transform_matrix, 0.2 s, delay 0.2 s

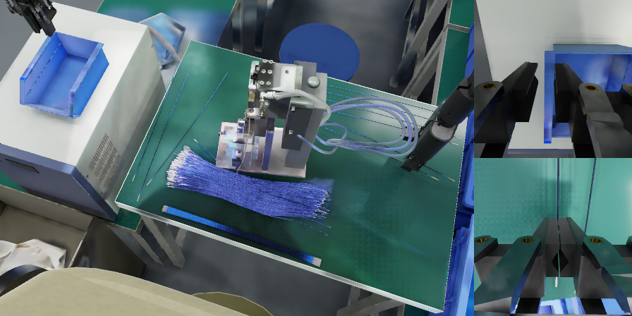R 579 -288 37, 0 -1 -100, 98 -20 1, 1. L 561 580 199, 0 0 -100, 1 -100 0, 16. Camera 69 -40 938, 40 13 -91, 32 -95 0
right matrix: 0.196 0.981 0.003 0.579 0.981 -0.196 -0.009 -0.288 -0.009 0.005 -1.000 0.037; gripper: 0.001
left matrix: 1.000 0.011 -0.002 0.561 0.011 -1.000 -0.002 0.580 -0.003 0.002 -1.000 0.199; gripper: 0.016

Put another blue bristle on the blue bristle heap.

right matrix: 0.244 0.970 -0.006 0.574 0.968 -0.243 0.057 -0.294 0.053 -0.020 -0.998 0.041; gripper: 0.000
left matrix: 1.000 0.009 -0.005 0.561 0.009 -1.000 0.001 0.580 -0.005 -0.001 -1.000 0.196; gripper: 0.018
